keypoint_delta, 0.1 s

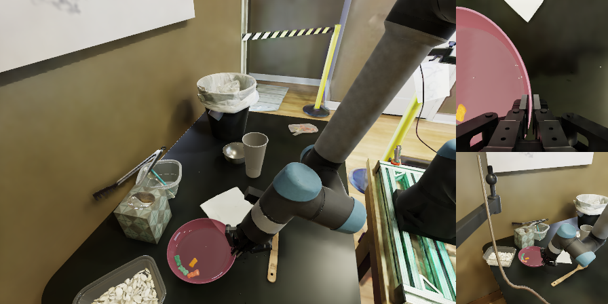R 8 553 304, -41 91 3, 91 41 -11, 4. Camera 637, -2 60 80, 100 3 0

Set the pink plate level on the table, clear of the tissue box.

R511535479507503506499499507
